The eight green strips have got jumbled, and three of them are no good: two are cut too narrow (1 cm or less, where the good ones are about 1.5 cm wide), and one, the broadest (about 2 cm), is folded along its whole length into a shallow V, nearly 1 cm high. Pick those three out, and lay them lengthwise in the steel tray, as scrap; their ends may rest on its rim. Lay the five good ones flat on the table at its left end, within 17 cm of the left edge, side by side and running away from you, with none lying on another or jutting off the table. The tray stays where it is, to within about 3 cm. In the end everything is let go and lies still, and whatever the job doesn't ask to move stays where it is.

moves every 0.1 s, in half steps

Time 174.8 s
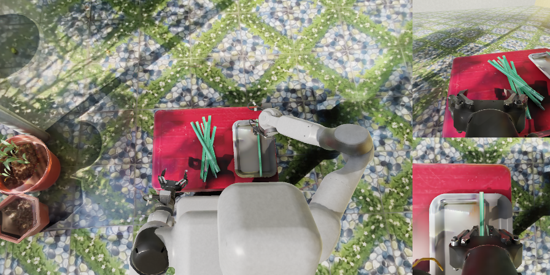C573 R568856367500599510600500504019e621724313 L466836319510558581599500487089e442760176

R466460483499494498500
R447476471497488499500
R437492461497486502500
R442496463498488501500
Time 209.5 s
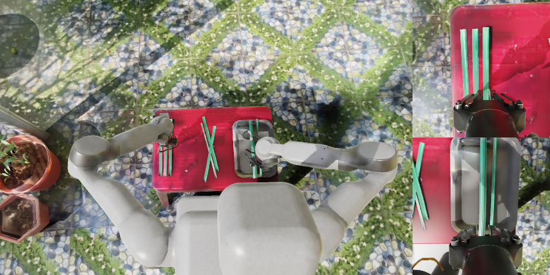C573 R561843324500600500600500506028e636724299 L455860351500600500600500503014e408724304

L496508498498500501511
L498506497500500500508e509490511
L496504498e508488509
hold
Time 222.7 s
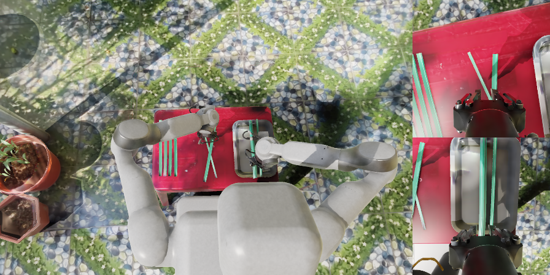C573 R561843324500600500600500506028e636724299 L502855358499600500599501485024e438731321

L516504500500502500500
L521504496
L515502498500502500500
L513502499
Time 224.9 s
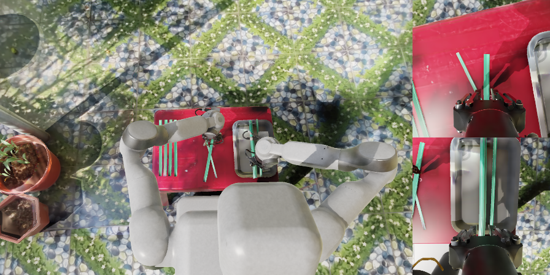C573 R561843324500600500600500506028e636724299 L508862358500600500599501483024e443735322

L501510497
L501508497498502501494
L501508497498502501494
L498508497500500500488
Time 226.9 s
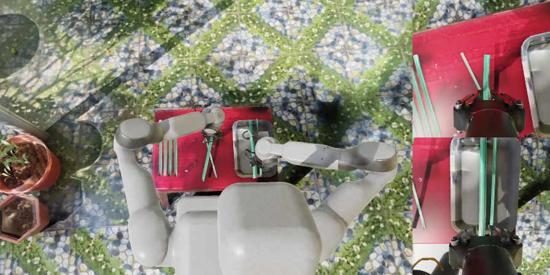C573 R561843324500600500600500506028e636724299 L507851357499600499599501483013e439730322

L504496502
L504498502
hold
hold
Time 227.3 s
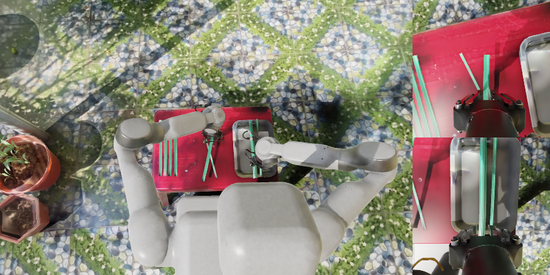C573 R561843324500600500600500506028e636724299 L508851357499600499598501483013e439730322

hold
hold
L474500507500496500500
L449502512500492500500
L429504518501488502500
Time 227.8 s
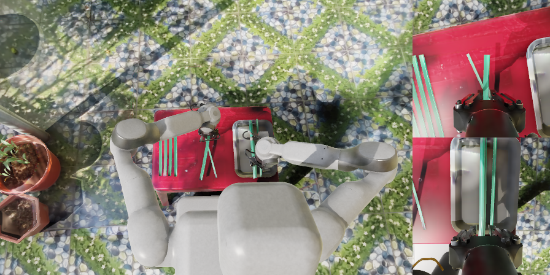C573 R561843324500600500600500506028e636724299 L502851359500600500599500486013e436729321

L429504515501488502500
L428506513500490500500
L427506514500490500500
L425506515501488502500
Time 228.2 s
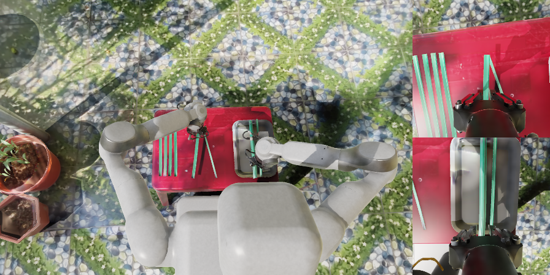C573 R561843324500600500600500506028e636724299 L489851362500600500600500494013e428728318

L426504517501488502500
L427506514498488501500
L429506515498490501500
L452504510501492502500
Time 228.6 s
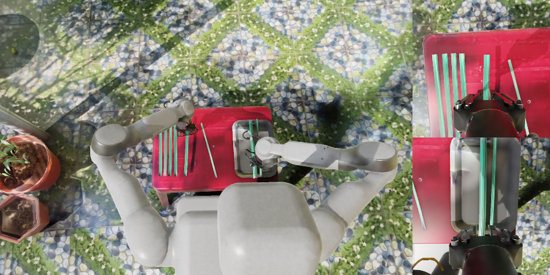C573 R561843324500600500600500506028e636724299 L476852365500600500600500501013e422727314

L462512507501494502500
L465518505500494500500
L460524503498492501500
L467520499498494501500
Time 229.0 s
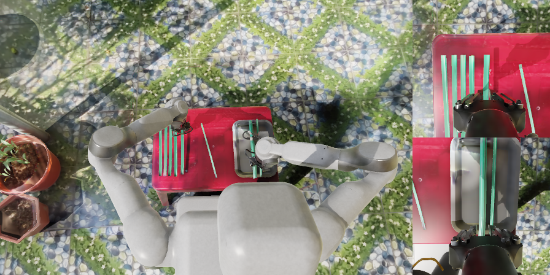C573 R561843324500600500600500506028e636724299 L471854367500600500600500505013e420728313

L480520498
L488522496e509498506
L491522494e512496509
L492518498
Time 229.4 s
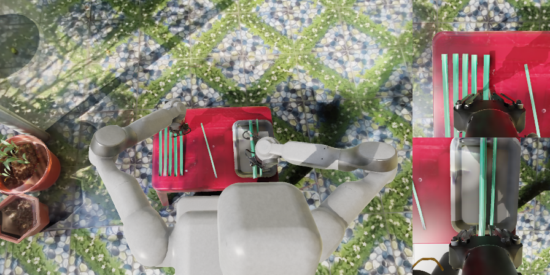C573 R561843324500600500600500506028e636724299 L469858367500600500600500506013e421728314

L492516502
L495518499
L496516493
L496512493498500501514
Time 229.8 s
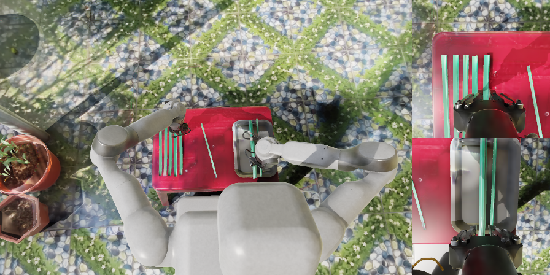C573 R561843324500600500600500506028e636724299 L468860368500600500600500506014e422729314

L495508496498500501512e510490508
L497506495498500501509e508490509
L496502500
L496500500
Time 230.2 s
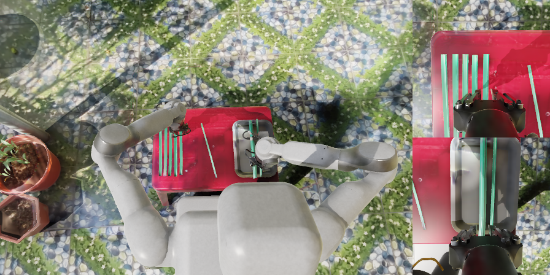C573 R561843324500600500600500506028e636724299 L468861367500600499600500506024e423728315

L496502498
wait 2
R477508509500498500500 L495476499
R454514521500494500500 L493452500
R441516526500494500500 L472444503
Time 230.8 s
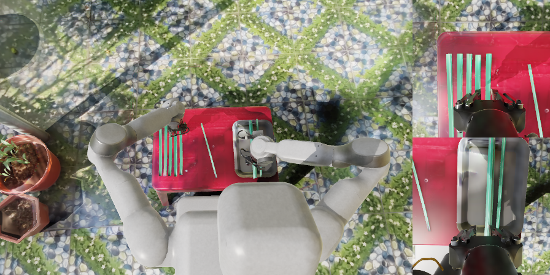C573 R556844325500600500600500509028e632726303 L466857367499600499600501506024e421725315

R447516528502496499500 L453450503
R465512519 L458470500
R466512518500496500500 L456476501
R460514522e466526518 L447476497
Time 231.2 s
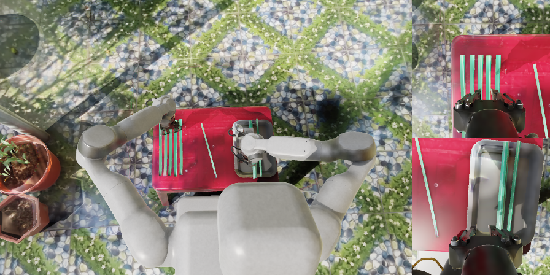C573 R546847330500600500599500512028e623730310 L457849367499600499600501505024e415720311

R459510518500496500500e470526516 L443476502
R458514519500496500495 L475488501
R447516525500494500495 L499496498e507476508
R438516528500494500500 Le512474512
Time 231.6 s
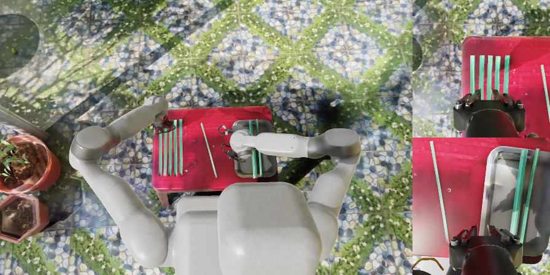C573 R538849333500600500599500515025e616734314 L451847367500600499600500506024e412717309

R440516529500494500500
R440516529
R440516529500496500500 L505500501
R439514530500494500500e444526515
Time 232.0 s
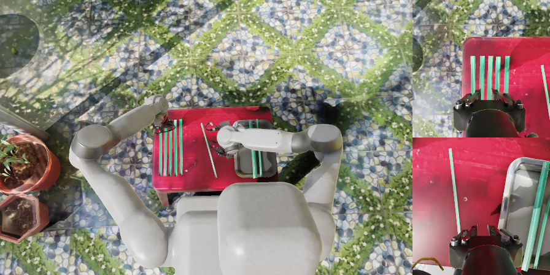C573 R524852339500600500598500520024e602738319 L451847367499600500600501506024e413715310

R439512530500494500500e442526512 Le511480510
R445512529500496500500 Le512478512
R455510525500496500500 L493496504
R463508520 L499498503
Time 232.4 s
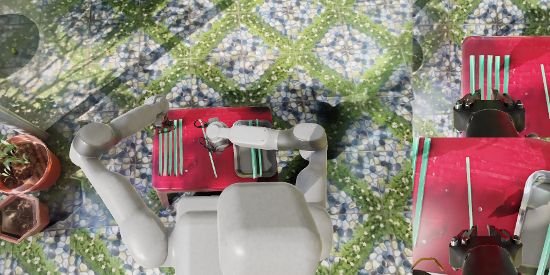C573 R514854344500600500597500523024e593741322 L452847366499600499600501505024e414713311

R478504511
R482504509500498500495
R482504509500498500495 Le510482508
R478504506 Le511482510
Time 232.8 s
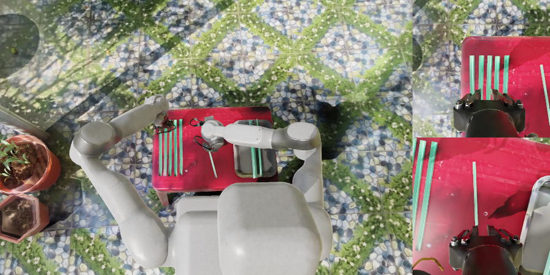C573 R509855346500600501597500524020e588742322 L452847367500600499600500506024e415712312

R484504508
R483502506500498500500
R483502506
R484502505
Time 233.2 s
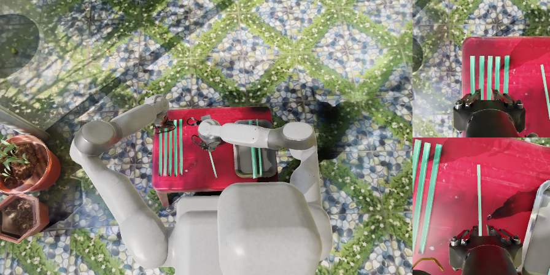C573 R506856348500600501597499525019e584743323 L451847367499600499600501506024e415711312

R487504506498498501500
R492502502 Le508486505
Le508488505
hold
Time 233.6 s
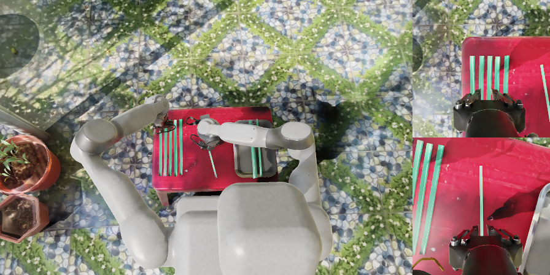C573 R505856348500600500597500526019e583743323 L452847367499600499600501506024e416710313

hold
hold
R497514499
R496526500
R500528500
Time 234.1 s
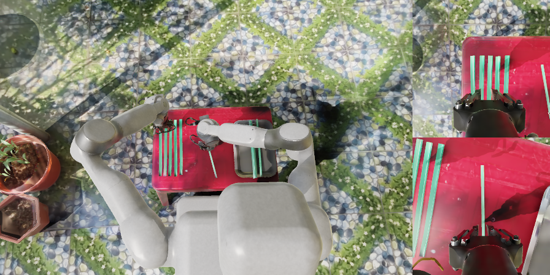C573 R504859348499600500597501526019e582744323 L451847367499600499600501506024e416710313

R503520501
R503514501
R502512499
R502512499
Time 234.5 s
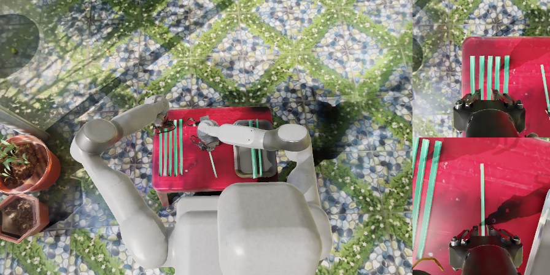C573 R505861348500600500597500526019e581746322 L452847367499600499600501506024e416709313

R502510499
R501508497502498499494
R503508498502498499494
R504508495500500500490e495492503
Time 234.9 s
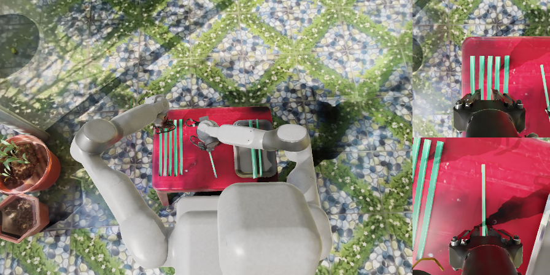C573 R504862349499600501596501527013e581746322 L452847367499600499600501506024e416709313

R507508496499500498492e496492505
R505506497499500498493
R505506497501500497495
R505506497499500498495
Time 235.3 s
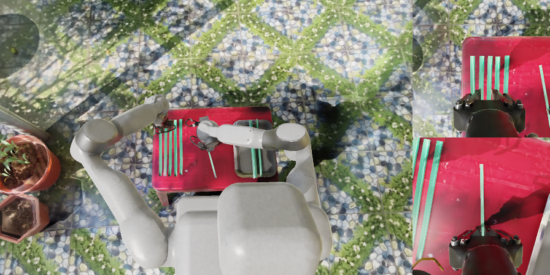C573 R504862349499600501596500527007e580745323 L452847367499600499600501506024e416709313

R505506497499500498495
R505492497500500500504
R505478497
R503458501
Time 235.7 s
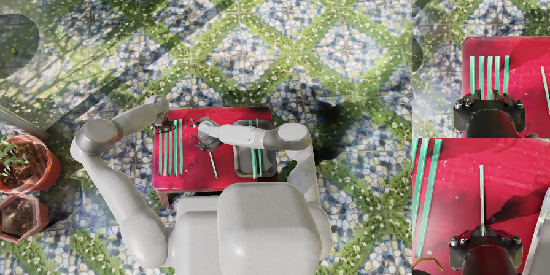C573 R505860348500600500596500527007e581744323 L452847367499600499600501506024e416709313

R496444505
R496462505
R497486502
hold
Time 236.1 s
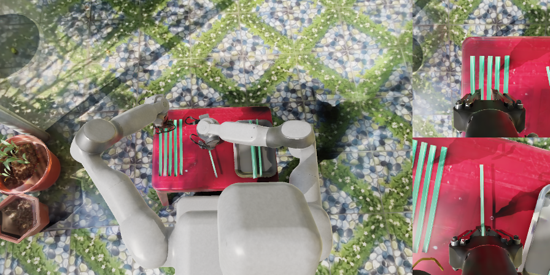C573 R505854348500600500596500527007e583741324 L452847367499600499600501506024e416709313

hold
hold
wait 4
R523496500500504500500
R548492501500508500500
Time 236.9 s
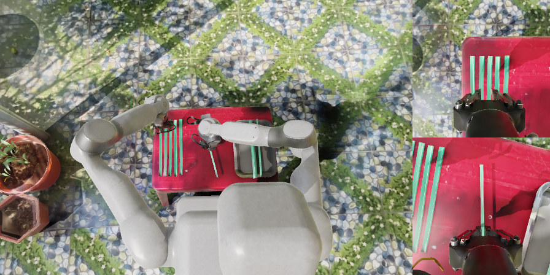C573 R508854348500600501597500525007e586740324 L452847367499600499600501506024e416709313

R565492503499510498500
R563492499500508500500
R563492499500508500500e560500483
R563494499500508500500e558500479
